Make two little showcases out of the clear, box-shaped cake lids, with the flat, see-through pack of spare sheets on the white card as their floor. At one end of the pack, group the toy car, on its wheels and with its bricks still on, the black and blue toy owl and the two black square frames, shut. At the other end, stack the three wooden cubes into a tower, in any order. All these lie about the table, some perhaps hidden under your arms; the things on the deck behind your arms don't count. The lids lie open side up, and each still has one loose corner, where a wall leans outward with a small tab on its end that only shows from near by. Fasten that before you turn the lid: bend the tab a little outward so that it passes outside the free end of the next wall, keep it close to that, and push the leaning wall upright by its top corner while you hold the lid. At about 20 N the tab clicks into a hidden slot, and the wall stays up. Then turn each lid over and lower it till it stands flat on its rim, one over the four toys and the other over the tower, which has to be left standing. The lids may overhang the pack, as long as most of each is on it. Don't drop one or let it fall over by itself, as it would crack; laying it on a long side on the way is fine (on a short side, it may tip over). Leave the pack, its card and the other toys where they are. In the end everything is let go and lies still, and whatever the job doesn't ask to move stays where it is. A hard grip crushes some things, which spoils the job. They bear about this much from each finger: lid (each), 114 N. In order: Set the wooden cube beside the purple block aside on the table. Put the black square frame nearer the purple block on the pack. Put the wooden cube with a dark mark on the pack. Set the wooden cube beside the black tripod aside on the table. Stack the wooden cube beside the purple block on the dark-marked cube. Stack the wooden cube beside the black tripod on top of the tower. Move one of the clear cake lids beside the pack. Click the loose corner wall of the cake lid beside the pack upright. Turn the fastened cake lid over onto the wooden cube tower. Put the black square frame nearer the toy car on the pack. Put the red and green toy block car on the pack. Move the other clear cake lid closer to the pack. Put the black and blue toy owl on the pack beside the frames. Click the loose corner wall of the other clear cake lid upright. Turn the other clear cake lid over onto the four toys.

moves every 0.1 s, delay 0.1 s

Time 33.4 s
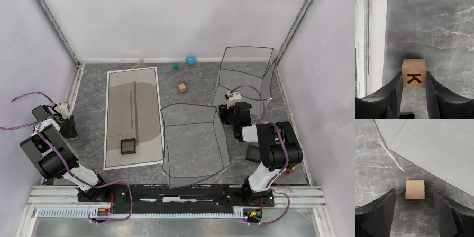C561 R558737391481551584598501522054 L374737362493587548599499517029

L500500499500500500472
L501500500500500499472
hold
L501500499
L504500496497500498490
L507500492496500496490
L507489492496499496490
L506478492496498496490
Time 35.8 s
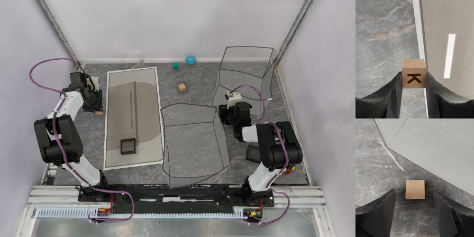C561 R558737391481552583598501522054 L406724390502589546600498499029

L527490532501500501490
L528491533500500501490
L529491533500500501490
L527492531500500501490
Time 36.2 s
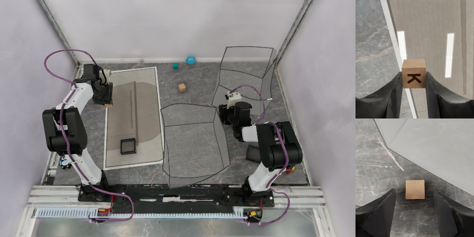C561 R558737391481552583598501522054 L416723400505589546600498494029

L529492531500500501490
L529492530500500501490
L528491531500500501490
L528492531501501501490
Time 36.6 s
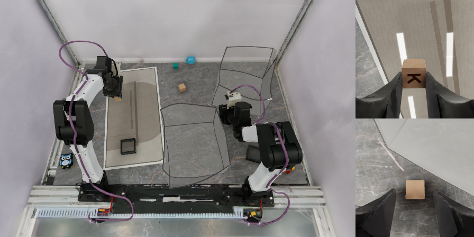C561 R558737391481552583598501522054 L427723409507589545599498489029

L528492531501501501490
L528492533501501501490
L528493535503500501490
L528495536504500501490
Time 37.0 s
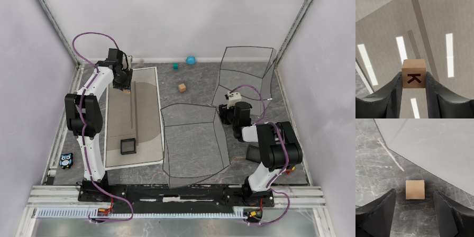C561 R558737391481552584598501522054 L437722420509589545599498483029

L525497534505500500490
L516496524504499500490
L508505514502498501490
L503512506501497501490
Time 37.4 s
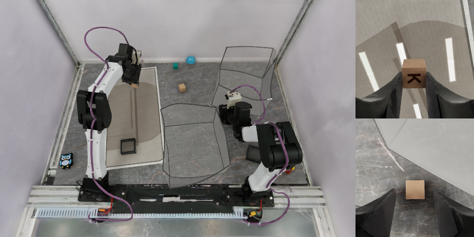C561 R558737391481552584598501522054 L445724429511587547598498480029

L502513506501497501490
L502516505502497501490
L501517504501497501490
L500517503501497501490
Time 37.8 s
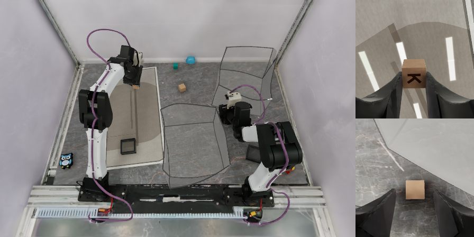C561 R558737391481552584598501522054 L445728429511588546598499480029

L500510505502497500490
L500508505503497500490
L500508504502497500490
L500508504502497500490
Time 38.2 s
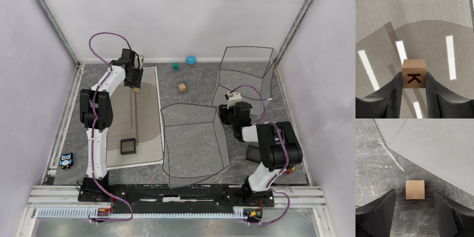C561 R558737391481551584598501522054 L445732429511588546598499480029

L500505504502497500490
L500506504502497501490
L500507502501497501490
L499506502501497501490
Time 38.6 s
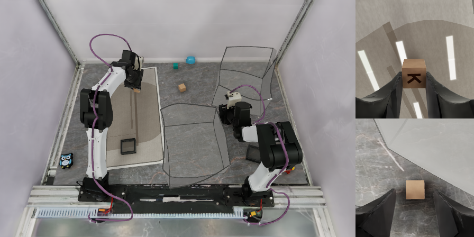C561 R558737391481551584598501522054 L445734429511588546598499480029

L500505502501497501490
L500503503501497501490
L500502503502497500490
L500502503502497500490
